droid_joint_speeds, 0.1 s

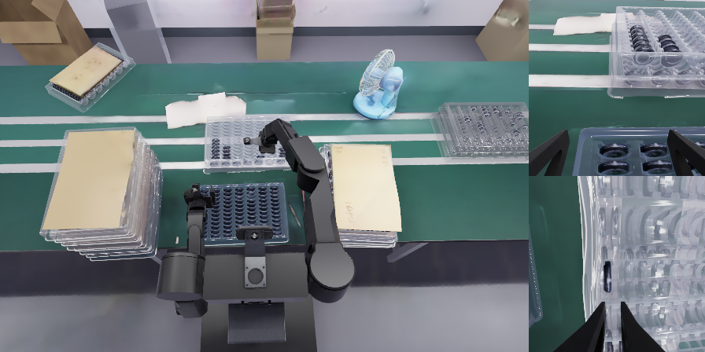R joints -77 0 90 -19 -38 64 31, 616 -46 133, 12 20 -97, 99 3 13, 13. L joints -4 -5 2 104 6 -1 -32, 444 229 107, 92 -1 -38, 0 -100 2, 81. Camera -145 -7 1360, 46 -3 -89, -4 -100 1

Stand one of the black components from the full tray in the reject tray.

[-0.06, 0.33, -0.06, -0.32, -0.31, 0.09, 0.51, 0.87, 0.00, 0.00, 0.00, 0.00, 0.00, 0.00, 0.00, 0.27]
